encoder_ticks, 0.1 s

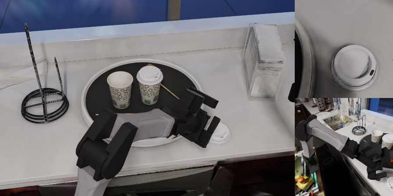R joints -43 116 84 -9 -1 0, 392 -360 49, 57 -51 -64, -67 -74 -1, 74. Camera -435 -180 965, 74 -2 -67, -2 -100 0
1561,3363,3004,1951,2039,2047,74

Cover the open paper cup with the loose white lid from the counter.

1554,3377,3046,1954,2044,2047,74
